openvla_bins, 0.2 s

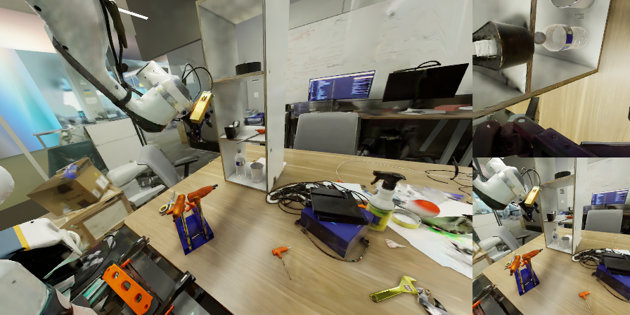R -135 -111 703, 42 45 79, -28 89 -37, 81. Camera 552, -10 -90 -42

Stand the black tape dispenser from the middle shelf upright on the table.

139 117 139 148 143 167 253
